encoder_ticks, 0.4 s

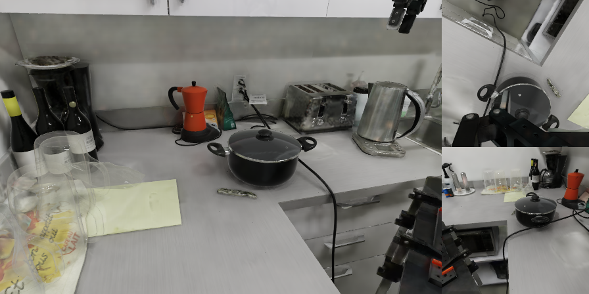R joints -2 -42 -7 -143 1 105 0, 351 -41 473, 8 10 -99, 12 99 11, 88. Camera 254 653 509, 56 -69 -47, -77 -64 2
2030,1572,1966,425,2056,3248,2046,88

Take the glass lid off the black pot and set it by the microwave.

2038,1669,1996,463,1963,3267,2226,88
